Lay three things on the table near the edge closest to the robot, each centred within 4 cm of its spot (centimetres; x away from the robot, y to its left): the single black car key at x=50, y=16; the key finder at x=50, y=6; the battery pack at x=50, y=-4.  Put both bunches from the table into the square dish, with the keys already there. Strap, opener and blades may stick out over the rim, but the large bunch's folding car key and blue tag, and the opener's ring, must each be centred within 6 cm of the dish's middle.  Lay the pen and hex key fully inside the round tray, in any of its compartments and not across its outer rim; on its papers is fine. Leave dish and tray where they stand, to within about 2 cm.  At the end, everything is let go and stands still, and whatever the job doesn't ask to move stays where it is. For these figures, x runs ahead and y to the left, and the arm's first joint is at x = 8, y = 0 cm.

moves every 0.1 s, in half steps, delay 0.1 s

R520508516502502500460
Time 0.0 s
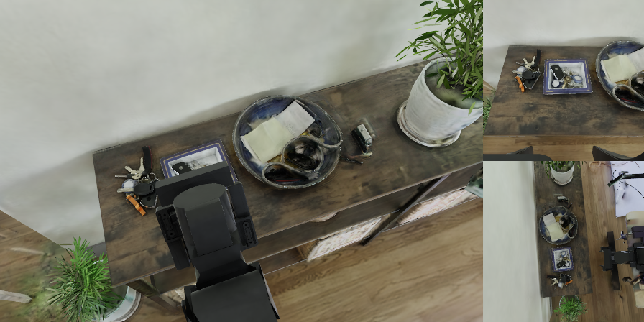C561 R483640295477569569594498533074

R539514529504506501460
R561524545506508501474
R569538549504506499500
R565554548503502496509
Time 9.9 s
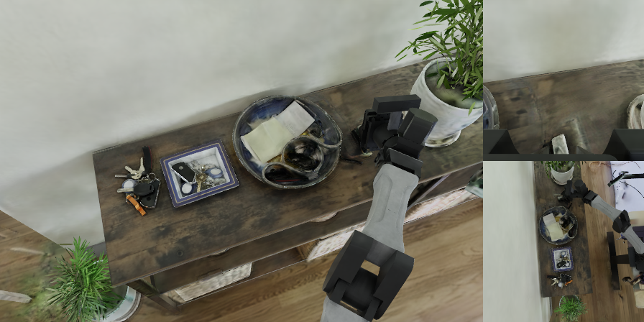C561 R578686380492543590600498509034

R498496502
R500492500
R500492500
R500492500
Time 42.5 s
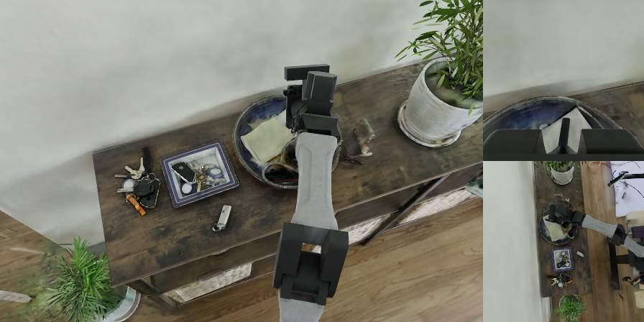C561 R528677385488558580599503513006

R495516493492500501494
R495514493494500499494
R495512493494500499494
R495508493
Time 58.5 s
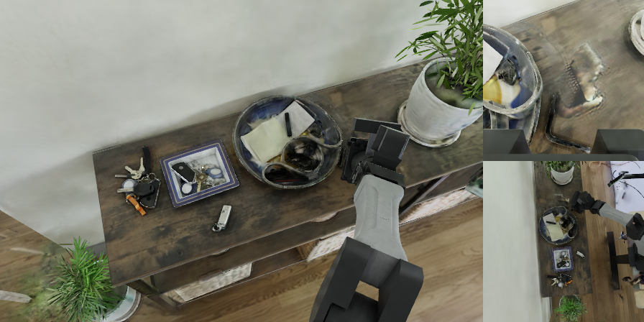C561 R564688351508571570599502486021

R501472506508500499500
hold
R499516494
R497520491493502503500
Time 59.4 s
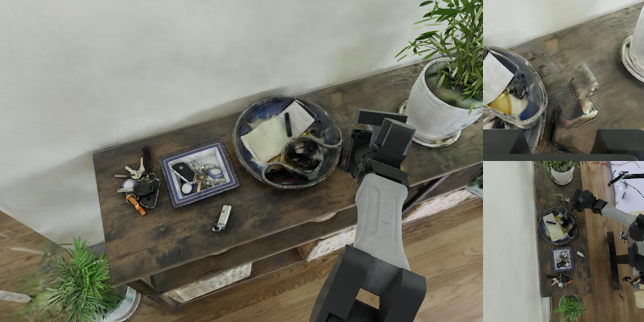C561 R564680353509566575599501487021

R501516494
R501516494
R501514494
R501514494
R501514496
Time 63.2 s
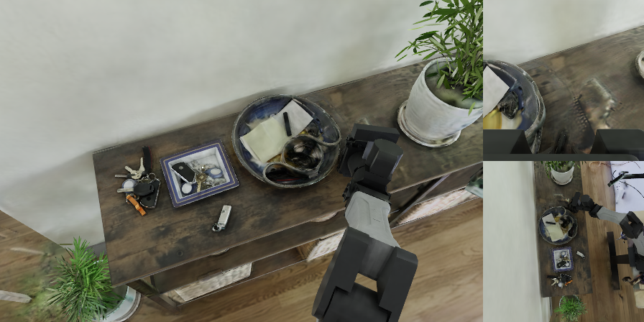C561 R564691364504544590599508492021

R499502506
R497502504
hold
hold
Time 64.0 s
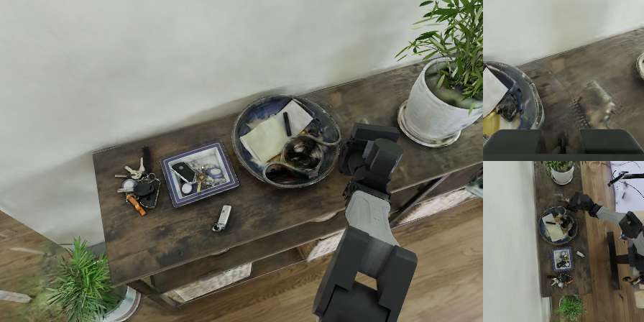C561 R564691365504543590599508492005

R498500500500498500495
R498500500500498500495
R498496500
R498494500
R498494500
R498494500
R498494500
R498494500
R498494500
R498494500
R500494500
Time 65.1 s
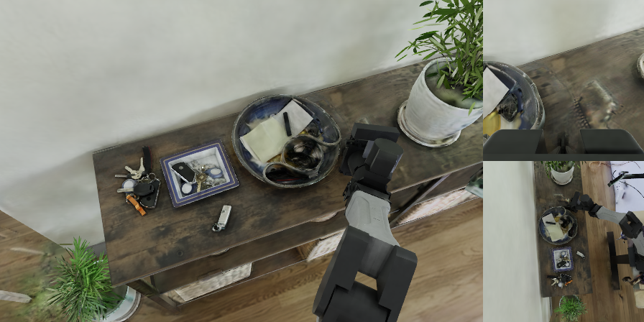C561 R564691365503543590599508493005

R500494500
R500494500
R502494500
R502494500
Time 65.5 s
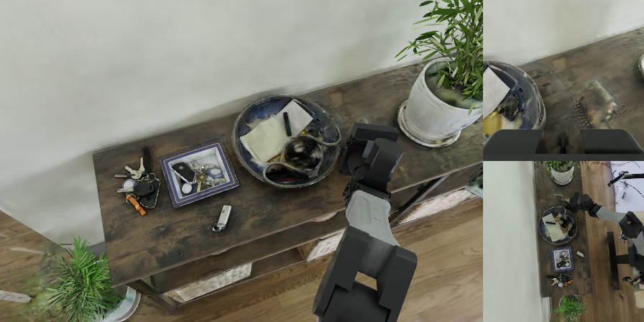C561 R564691365502543590599509493005

R502494500
R502494500
R502494500
R502494500
R502494500
R502494500
R502494500
R502494500
R502494500
R502496500
R502496500
R502496500
R502496500
R502496500
R502466502507502497495
R502436502511502496495
R503406505516502493495
R503376505522502490495
R505346507529502487495
R505334509531502485495
R486344510531500487495
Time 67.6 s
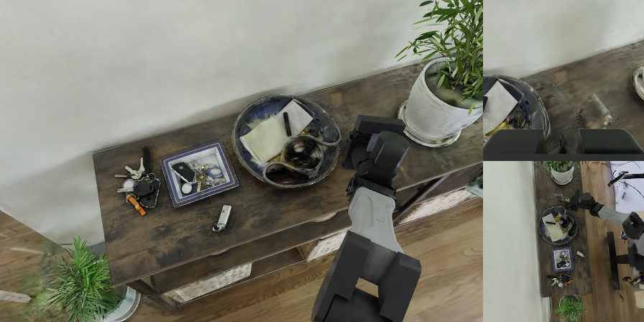C561 R564680366503538592600507494005

R467362512528500489495
R438406519519500493495
R417440524513498496495
R404466526506498499495
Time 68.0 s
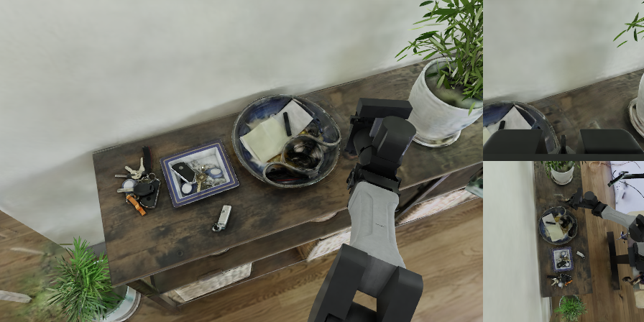C561 R559664368502530595600503497005

R438474515506502501495
R449480511504506503495
R451482512504510503495
R441486514504510503495
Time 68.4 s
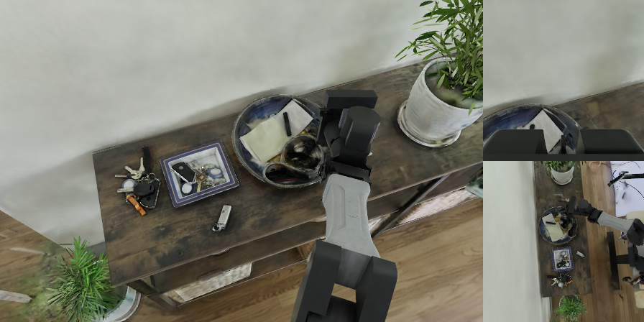C561 R544664372496531595600503503005

R453482512506510503495
R438486515504506503495
R436490517503506505495
R433494521501508504495
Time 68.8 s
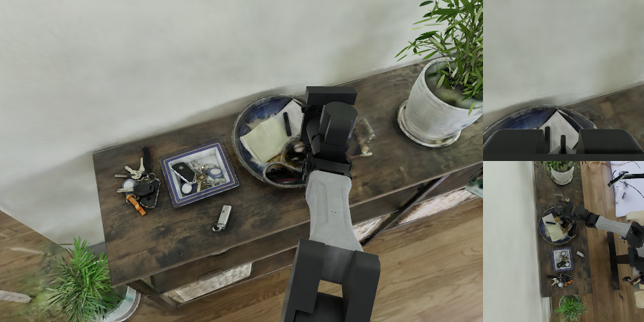C561 R534665374496532595600504503005

R452492518503508505495
R447494523503508505495
R446498527503508505495
R438502532503508505495
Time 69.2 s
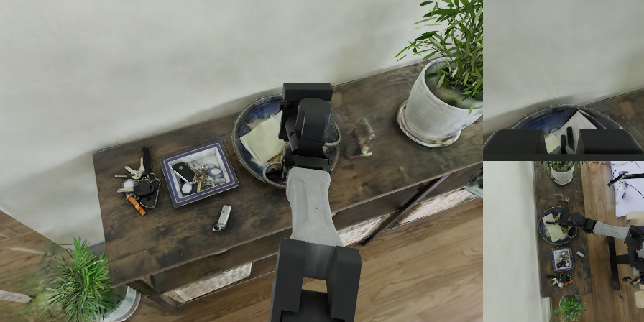C561 R523665376494533594600506505005

R450510528501506504495
R449536523497506504495
R456552521493508505495
R466554520495508505495
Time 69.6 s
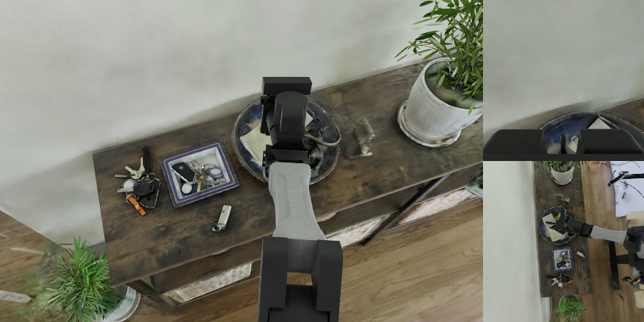C561 R513665379491533594600507507005

R475558516493508503495
R483554513493508503495
R493546515496510501495
R500530514498510502495
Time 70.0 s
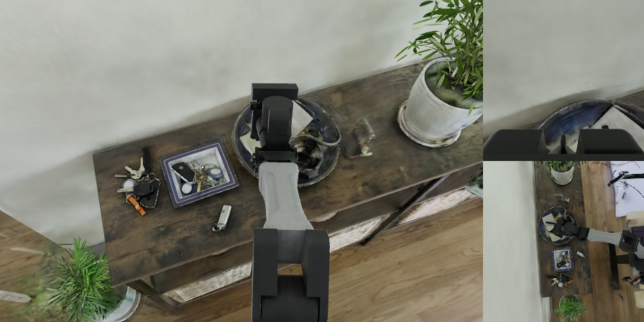C561 R508674379491539592599508507005

R502526513500510502495
R502524513500508502495
R502524513500508500495
R502524513500508500495
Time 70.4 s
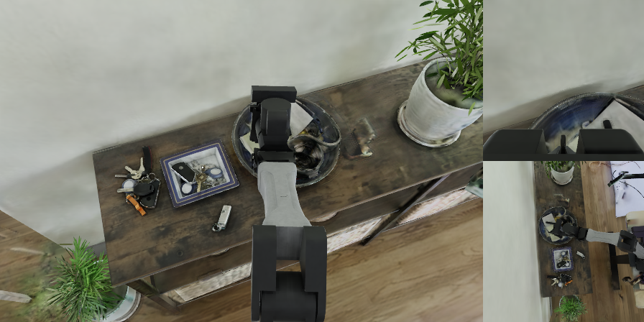C561 R508677379491541591599509505005

R500526510500508500495
R500528510500508500495
R500524510502508500495
R500522510502506500495
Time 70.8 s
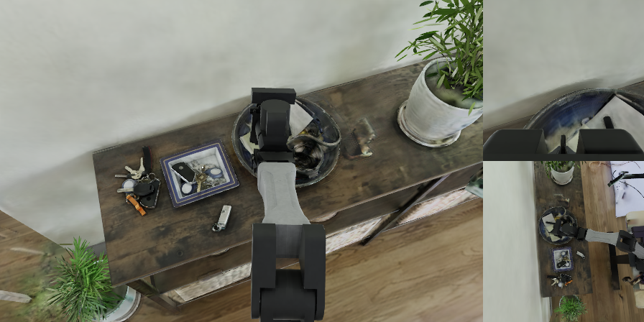C561 R508679379492543590600508505005

R500520512502506500495
R500520512502506500495
R500518512502506500495
R500518510502506500495
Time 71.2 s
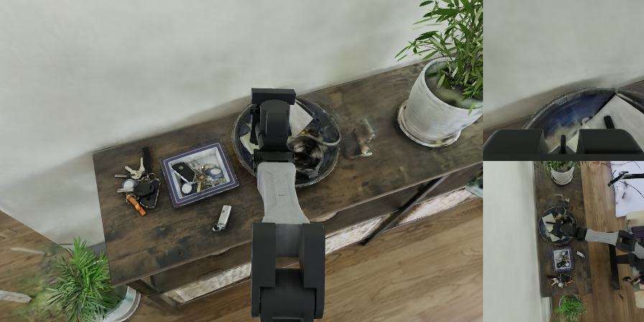C561 R508680380492543590600508505005

R501518508502506500495
R499518508502506500495
R499516506
R500514502
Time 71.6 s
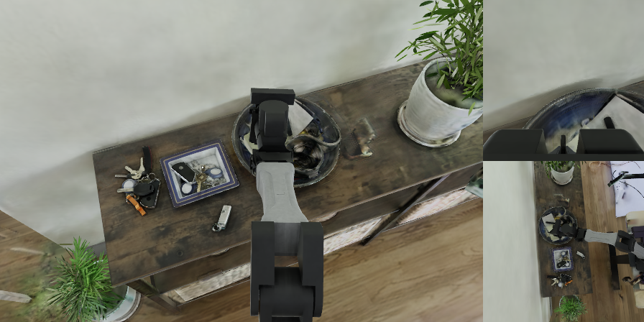C561 R508680381494542590600508503005

R500512498
R501512496
R501510496
R501510496
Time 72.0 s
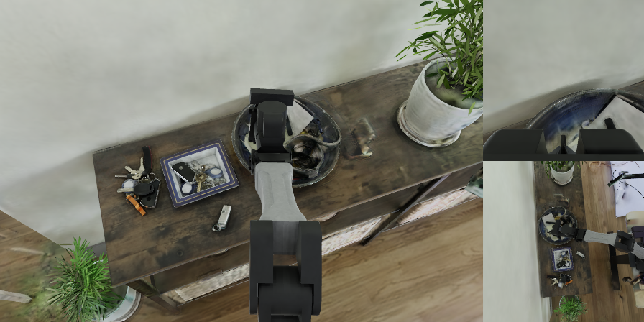C561 R508681381495541591600509502005

R501510496
R503508494
R503508494
R503508496
R503508494
R503508496
R503508496
R503506496
R501508496
R501506496
R501506496
R501506496
R499506496
R499506496
R499506496498500502518
R501506496498500502518
R499506496498500500517
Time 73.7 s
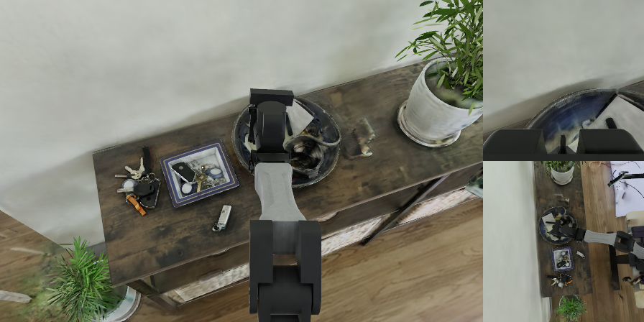C561 R507681381494541591600509502015

R503508496
R503506496
R503504496
R503478496502500500500
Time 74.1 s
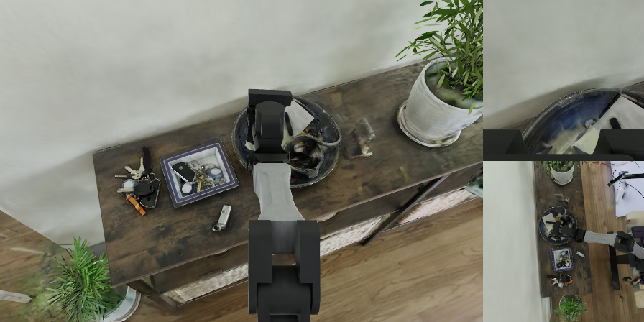C561 R506681381494541591600509503024

R502450498508500499500
R502412498514500500500
R502374498520500500500
R495356491522504502500
R494356499524504502500
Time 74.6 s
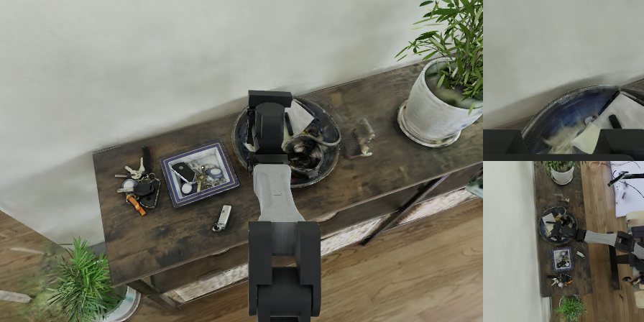C561 R506682379494543590600509503024

R494356509528504501500
R490340510532508504500
R490350510530508503514
R488354510530506503514
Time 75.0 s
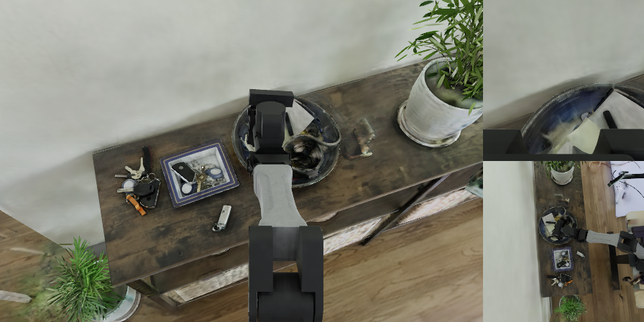C561 R507679377496544590600509500027

R472366499521514506507
R458382482510524510500
R445394466502532513500
R438400459498538514500
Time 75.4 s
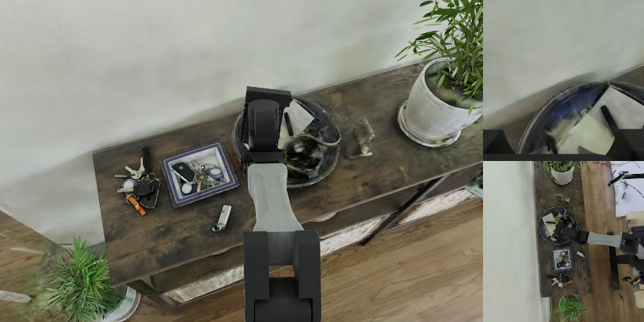C561 R505677374503548588599509492038

R443404455498542514500
R451404455497546516500
R456400460499548516500
R453400457497548518500
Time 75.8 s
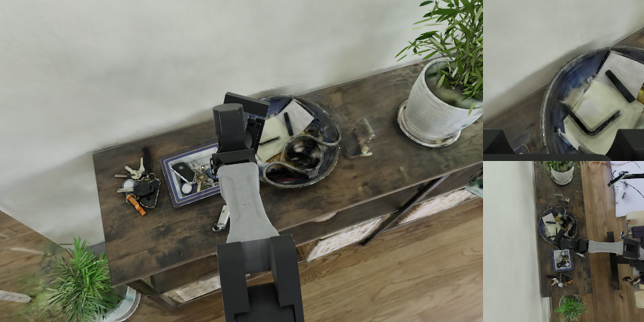C561 R495680364516561578596509473038

R447402458497546518500
R446408460497548518500
R446424460497548518500
R449450456491548517500
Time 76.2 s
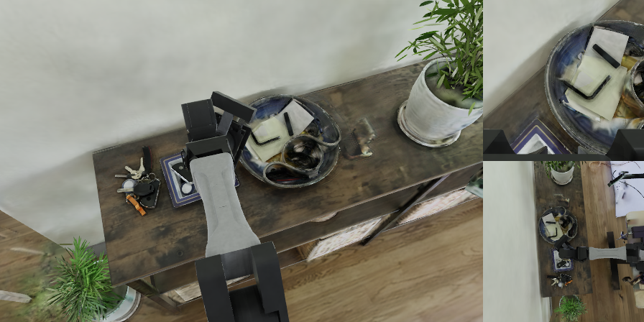C561 R487675355528570565588509453038

R465472467494536513500
R469484468492532511500
R473478471494530511500
R466464484500528512500
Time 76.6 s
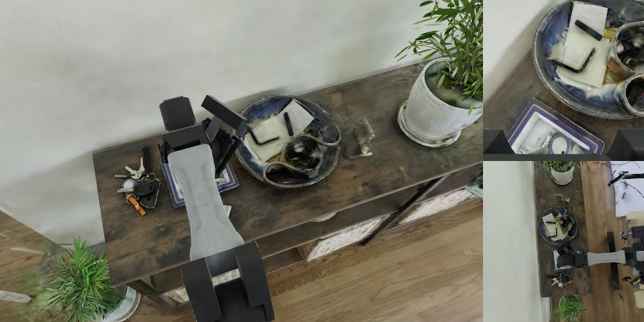C561 R482677347536578551578504438038

R461456491506524513500
R463454493508520512500
R466456498508518510500
R471458505510514510500
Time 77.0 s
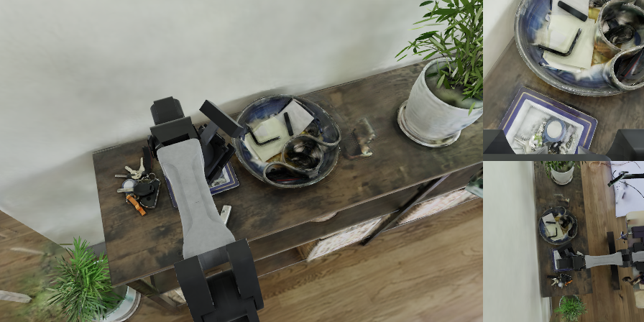C561 R479677342540582540570501429038

R472460509512512510500
R472460507512512510500
R471458515516508511500
R470456521518506511500
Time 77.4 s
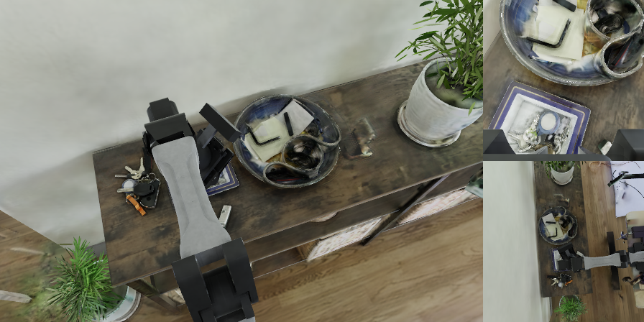C561 R478678339542584534566497425038

R470458521519504509500
R469456525519504509500
R469458527518504511500
R471458527521502510500
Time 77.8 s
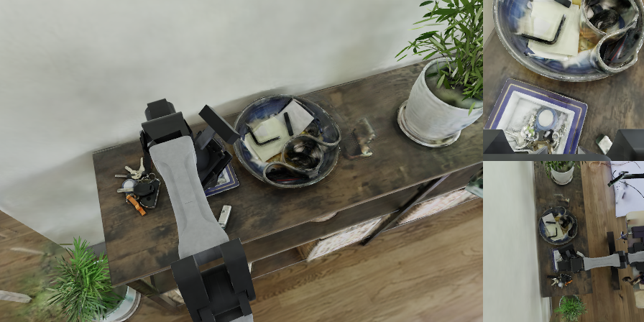C561 R477678338543585531564496423038

R475458526521502510500
R475458526521500510500
R475458526521500510500
R475458526521500510500
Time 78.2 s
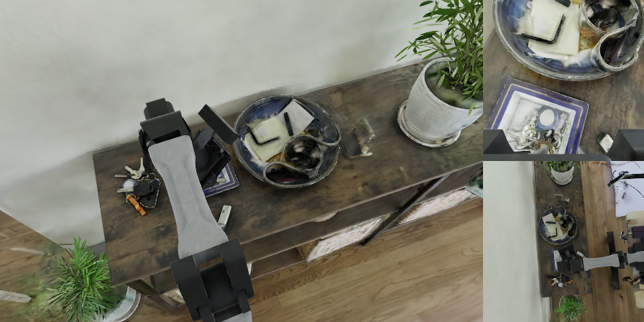C561 R477678338543585531563496423038

R477458526521500510500
R481458527519500509500
R487460526517500509500
R492462521515500507500
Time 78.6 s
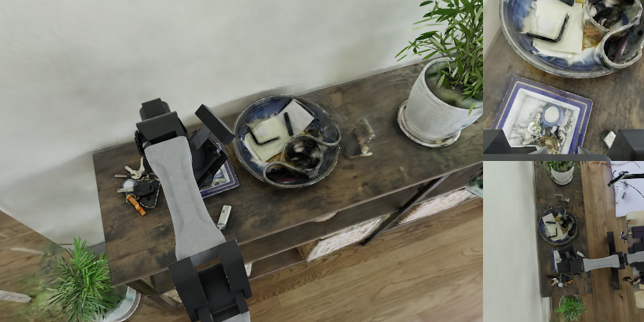C561 R475677339542584534563500423038

R496480511508500503500
R500488502
R502490498
R503494496
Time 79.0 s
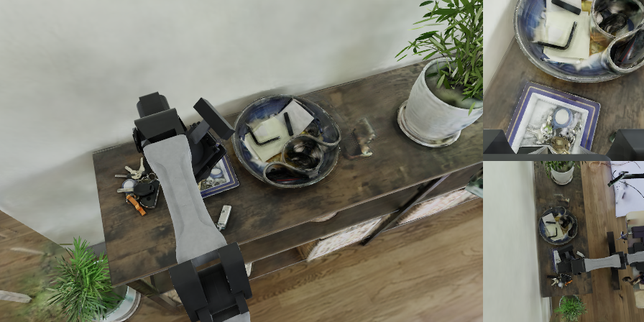C561 R474674342540583538563505423038

R503496494
R503496496
R503496496
R503496496
R503500494
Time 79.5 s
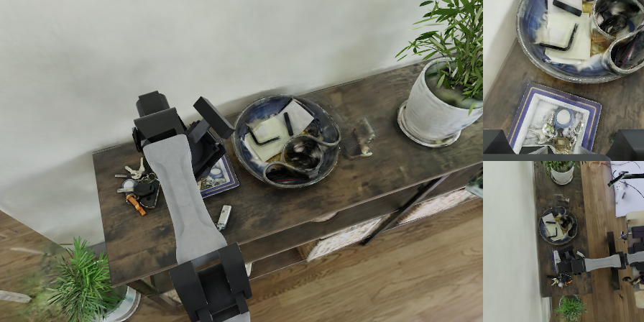C561 R474673342539583539563506423038

R503502492
R503502494
R503502494
R503502496
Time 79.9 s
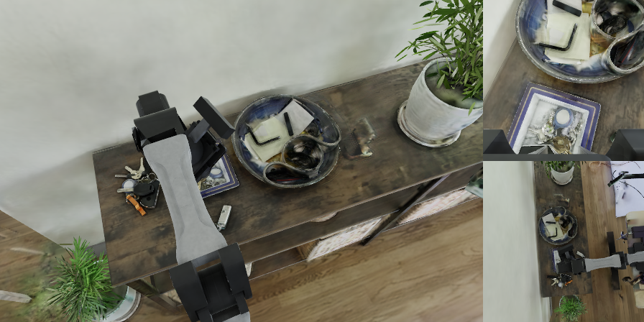C561 R474673342540583539563506423038

hold
hold
hold
hold
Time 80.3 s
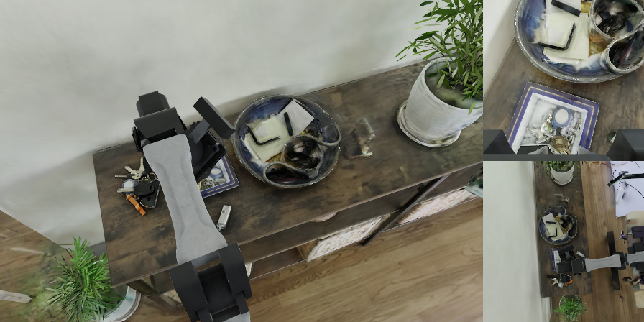C561 R474673341540583538563505423038

R514518513
R526536525500500498500
R531550534
R535554543503500496500
R532550546
R523552541
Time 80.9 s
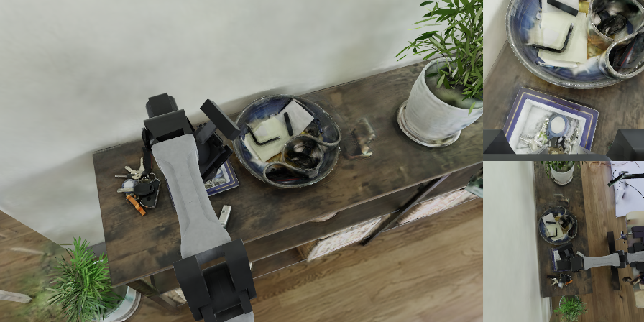C561 R478677343541583537563504422038

R515562529499498496500
R511564520495498495500
R509564518495498495500
R509570516493498495500
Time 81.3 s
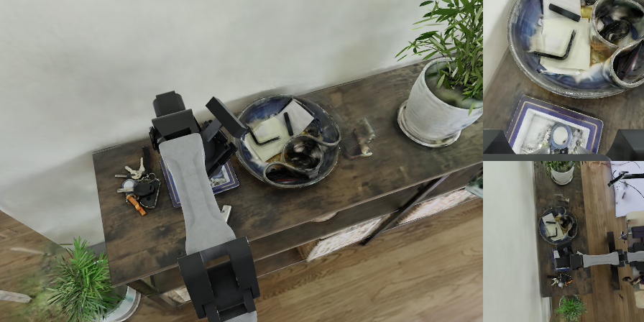C561 R479678346541583539563506422038

R511574516493498495500
R512578514491498494500
R512582512489500494500
R512584510489500494500
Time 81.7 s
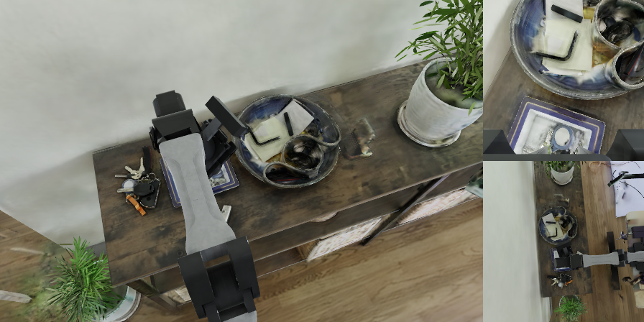C561 R479678346540582540563506423038

R510582510489500494500
R510568510491500494500
R510562510493500495500
R510560510493500495500
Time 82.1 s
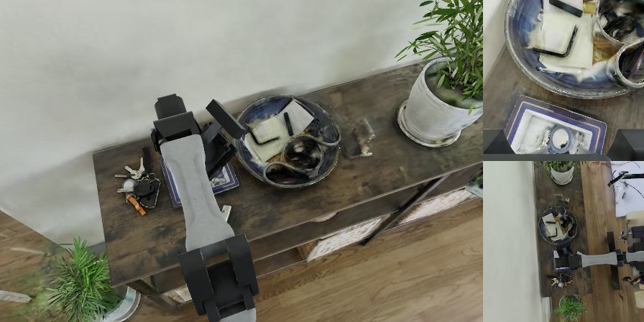C561 R479681346541583538563504423038

R510558510493500495500
R510558510493500495500
R511554508492500497500
R509538506
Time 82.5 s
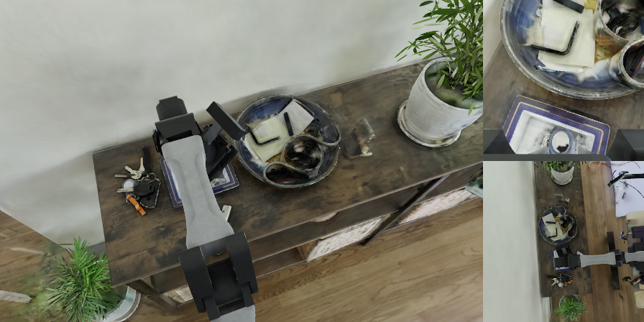C561 R480685347542583536563502423038

R505514507
R501506504
R500506502
R498506502
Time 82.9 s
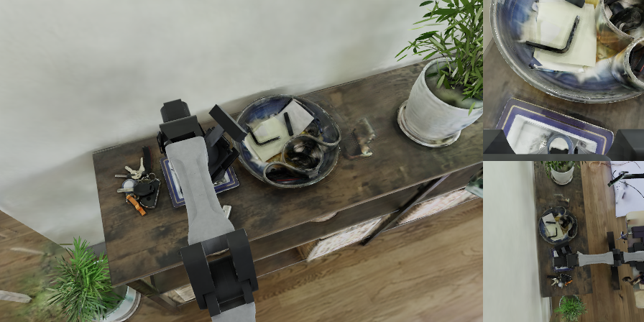C561 R481688347542583535563501423038

R498504500
R500504498
R501502496
hold
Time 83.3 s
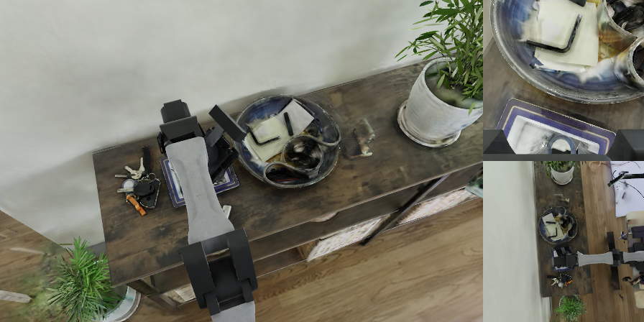C561 R481689348542583535563501423038

hold
hold
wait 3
R499498496
R499498494
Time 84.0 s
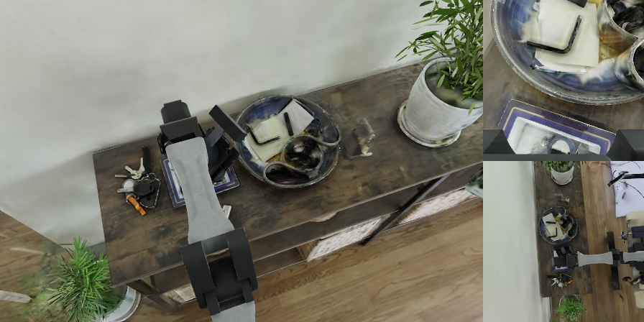C561 R481689348543583536563501423038

R499496494
R499496494
R499496494
R499496494
R499494494500500500462
R499494494500500500462
R499492496500500500471
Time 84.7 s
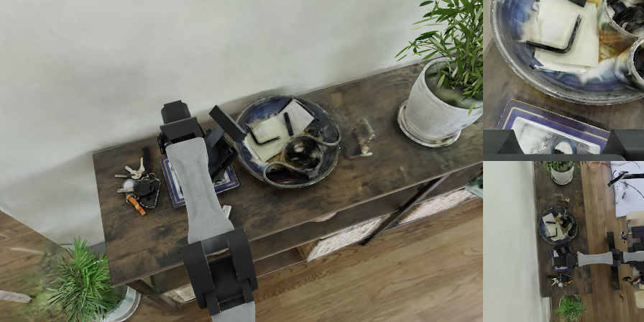C561 R481689348543583536563500423029

R496492499500500500472
R496492501500500500472
R496492501
R495494503
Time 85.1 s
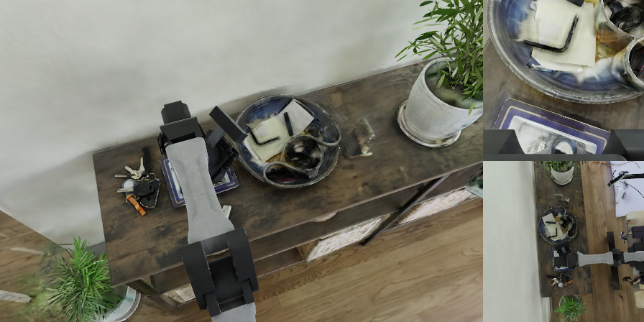C561 R481688347543583535563499423028

R495502507
R495506507
R495506507
R495506505
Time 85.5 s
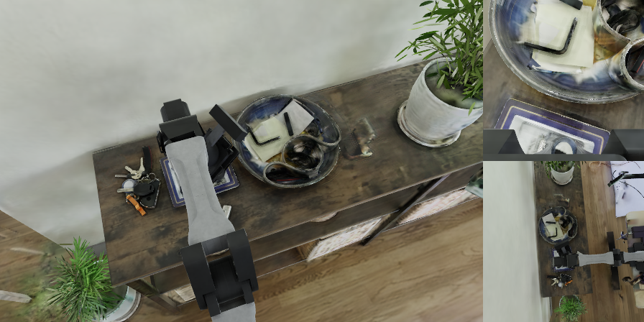C561 R481687347543583535563500423028

R497506504
R499504504
R499502504
hold
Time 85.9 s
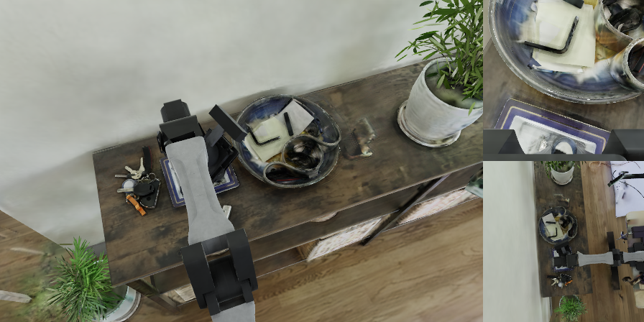C561 R481688347543583535563499423028

R499498504
hold
R499498504
R499498504
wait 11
R500472502508500503490
R497442504513500504490
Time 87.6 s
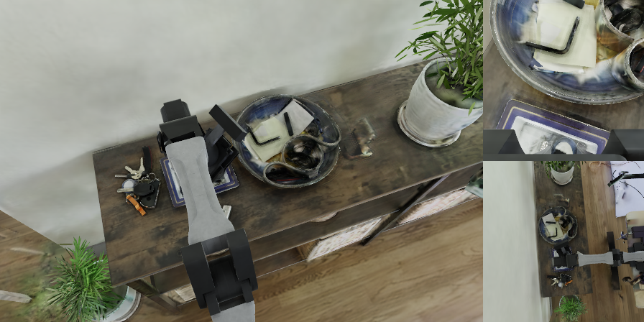C561 R481688348543583535563500423028

R497414504517500507490
R497376504523500508490
R499360504527500509490
R497358504527500509490
